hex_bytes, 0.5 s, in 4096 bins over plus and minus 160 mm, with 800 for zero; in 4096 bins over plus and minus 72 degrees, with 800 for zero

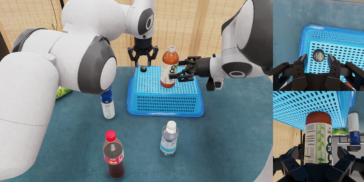R 150 561 698, -83 39 41, -44 0 -90, 85. L 23 611 804, 0 100 0, 100 0 9, 44. Camera 756, -1 70 71, 100 1 0

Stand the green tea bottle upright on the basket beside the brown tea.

5AA8115AA80E91D89415177A2967E87DD82E9C1479
